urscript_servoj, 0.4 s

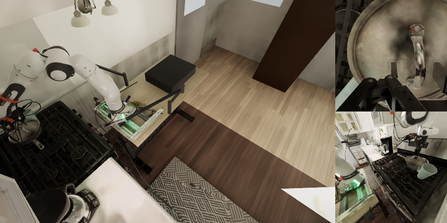R joints -19 21 -12 -104 5 124 40, 551 -322 175, -1 0 -100, 96 28 -1, 51. Camera 381 838 1116, -48 -38 -79, -63 78 0
servoj([-0.3328, 0.3704, -0.2161, -1.8133, 0.0852, 2.1616, 0.7061])
rq_move(106)

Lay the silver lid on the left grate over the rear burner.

servoj([-0.3339, 0.3713, -0.2155, -1.8286, 0.0953, 2.1871, 0.7073])
rq_move(224)
